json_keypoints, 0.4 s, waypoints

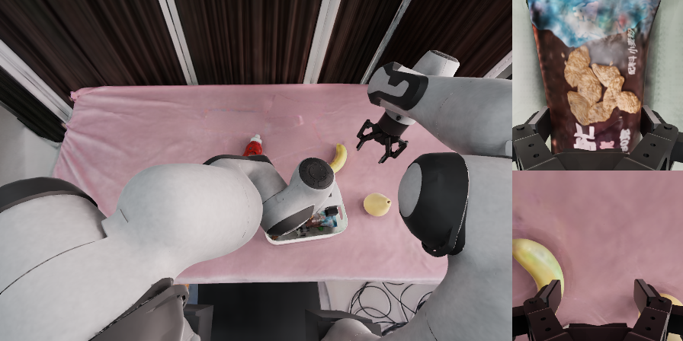R 550 -343 87, -31 22 -93, -57 -82 0, 68. L 344 -102 67, 0 0 -100, -98 -18 0, 77. Camera 140 -3 874, 39 3 -92, 4 -100 -1
{"right": {"points": [587.1, -368.9, 197.5, 574.9, -306.8, 86.5, 524.6, -378.9, 86.5]}, "left": {"points": [344.6, -102.7, 186.7, 296.8, -110.8, 66.8, 391.8, -93.9, 66.6]}}

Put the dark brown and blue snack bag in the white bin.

{"right": {"points": [597.0, -341.6, 205.5, 584.8, -279.4, 94.5, 534.4, -351.6, 94.4]}, "left": {"points": [344.7, -103.0, 199.8, 292.7, -111.9, 79.9, 396.1, -93.5, 79.7]}}
